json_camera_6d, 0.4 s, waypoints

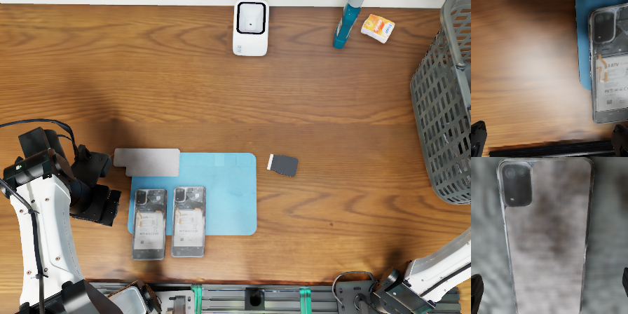R 552 -27 886, -1 23 97, 95 -29 8, 97. L -288 105 805, 1 32 95, 98 17 -7, 84. Camera 919, 0 -31 -95
{"right": {"position": [0.552, -0.027, 0.886], "rotation": [-0.296, -0.931, 0.214, 0.955, -0.285, 0.081], "gripper": 0.097}, "left": {"position": [-0.288, 0.105, 0.805], "rotation": [0.186, -0.931, 0.314, 0.982, 0.172, -0.071], "gripper": 0.084}}

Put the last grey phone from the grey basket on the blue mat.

{"right": {"position": [0.548, -0.018, 0.915], "rotation": [-0.292, -0.928, 0.232, 0.956, -0.274, 0.105], "gripper": 0.098}, "left": {"position": [-0.288, 0.105, 0.805], "rotation": [0.184, -0.932, 0.312, 0.983, 0.171, -0.070], "gripper": 0.083}}
